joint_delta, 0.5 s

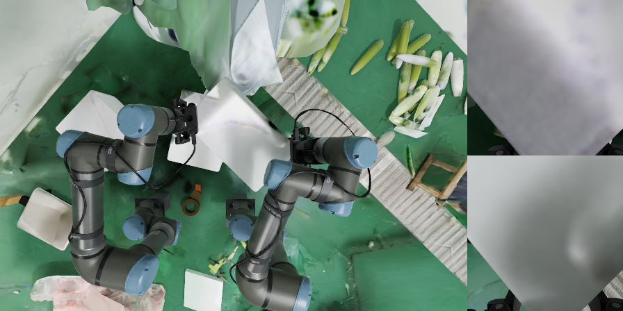R joints -105 -88 -72 -117 107 -110, 393 -408 717, -4 34 -94, 100 7 -1, 64. L joints -103 -96 -66 -103 78 71, 481 -60 719, 1 -25 -97, -100 -8 1, 65. Camera 452 -213 1565, -10 0 -99, 1 -100 0

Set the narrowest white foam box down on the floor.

R480489513494502477491 L480490510509498481491
